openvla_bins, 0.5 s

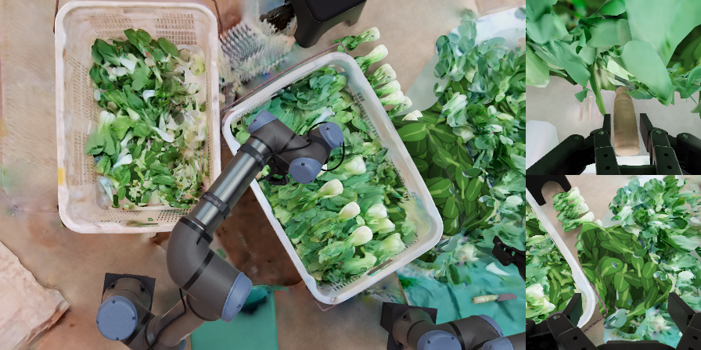R 670 175 1383, -7 -48 87, 99 10 13, 88. L -14 -4 1586, -65 34 68, 49 87 3, 34. Camera 1896, 12 0 -99

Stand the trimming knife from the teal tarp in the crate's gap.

128 128 128 128 128 128 255 148 117 101 128 128 128 100
